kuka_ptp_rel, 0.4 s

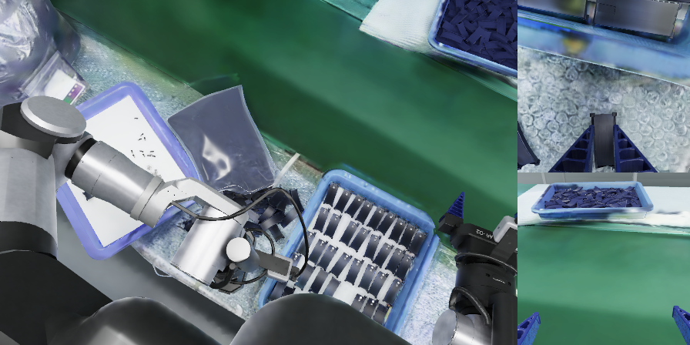R joints -9 -14 6 -91 -19 16 -96, 538 -213 113, 95 16 -27, 17 -99 1, 103. L joints -45 55 -81 -124 39 66 77, 199 133 7, 5 -17 -98, -96 -28 0, 17. Camera 122 44 898, 29 18 -94, 53 -85 0

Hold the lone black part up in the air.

L: PTP_REL {A1 -2.60, A2 3.30, A3 2.34, A4 -7.48, A5 3.79, A6 4.52, A7 -2.02}
L: GRIP(11.3)
